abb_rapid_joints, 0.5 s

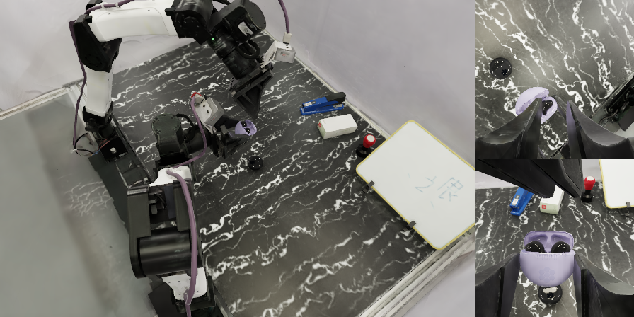R joints 66 91 41 55 74 -5, 289 -50 214, 99 -13 3, -13 -99 0, 50. L joints -42 113 123 -58 15 -18, 325 -63 274, 31 -64 -71, -57 -72 40, 23. Camera 13 -445 831, 30 45 -84, 83 -56 0
T_ROB_R: MoveAbsJ [66.2,90.9,40.7,54.7,74.1,-4.6], vmax, fine, tool0;
T_ROB_R: g_MoveTo 49.7;
T_ROB_L: MoveAbsJ [-41.5,112.8,122.9,-57.7,15.3,-18.2], vmax, fine, tool0;
T_ROB_L: g_MoveTo 22.5;

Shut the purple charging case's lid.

T_ROB_R: MoveAbsJ [69.8,73.8,26.6,50.8,60.4,7.8], vmax, fine, tool0;
T_ROB_R: g_MoveTo 7.0;
T_ROB_L: MoveAbsJ [-32.1,109.3,103.3,-43.2,45.5,-11.7], vmax, fine, tool0;
T_ROB_L: g_MoveTo 1.9;
